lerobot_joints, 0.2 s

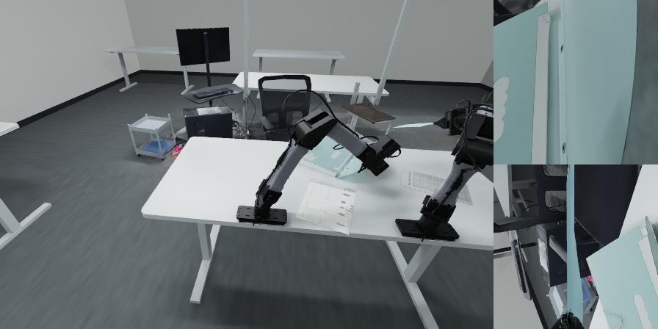R joints -36 75 70 -35 -48 59, 353 -412 300, 86 28 -43, -41 -13 -90, 1. L joints -73 116 81 -4 -47 3, 272 -149 152, 85 -29 -44, -50 -70 -51, 93. Camera -690 295 715, 83 9 -55, 11 -99 0
{"right_j1.pos": -36.1, "right_j2.pos": 74.7, "right_j3.pos": 69.7, "right_j4.pos": -34.7, "right_j5.pos": -47.5, "right_j6.pos": 59.0, "right_grip.pos": 1, "left_j1.pos": -72.7, "left_j2.pos": 116.2, "left_j3.pos": 81.3, "left_j4.pos": -4.4, "left_j5.pos": -47.1, "left_j6.pos": 3.4, "left_grip.pos": 99}

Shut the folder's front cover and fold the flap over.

{"right_j1.pos": -36.1, "right_j2.pos": 74.7, "right_j3.pos": 69.7, "right_j4.pos": -34.7, "right_j5.pos": -47.5, "right_j6.pos": 59.0, "right_grip.pos": 0, "left_j1.pos": -72.5, "left_j2.pos": 115.8, "left_j3.pos": 81.0, "left_j4.pos": -0.7, "left_j5.pos": -47.3, "left_j6.pos": 3.8, "left_grip.pos": 100}
